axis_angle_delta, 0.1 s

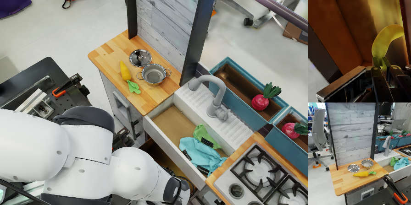R 449 -229 -222, 63 27 -73, -78 29 -56, 11. Camera 248 -392 881, 30 37 -88, 78 -63 0

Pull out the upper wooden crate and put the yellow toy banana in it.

position: 0.2 -0.3 -1.0; rotation: 0.15 0.42 -0.90 14.9; gripper: 0.0
